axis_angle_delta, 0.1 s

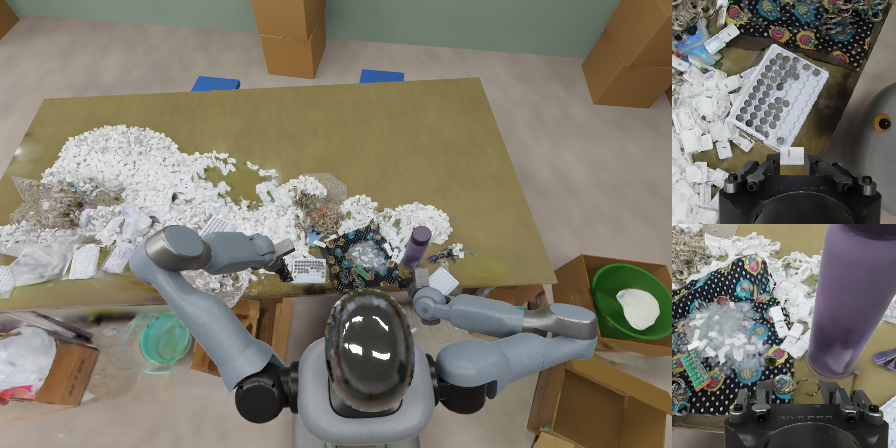R 418 -208 67, 64 7 -77, 9 -100 -1, 51. L 422 217 79, 9 -19 -98, -91 -42 0, 26. Camera -86 41 1325, 50 0 -86, -4 -100 -2

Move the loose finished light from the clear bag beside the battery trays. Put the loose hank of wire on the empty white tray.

right position: -0.4 -2.7 0.2; rotation: -0.01 -0.15 -0.99 3.5; gripper: 4.4
left position: -0.4 -1.7 -0.2; rotation: -0.75 -0.32 0.58 3.3; gripper: 2.0
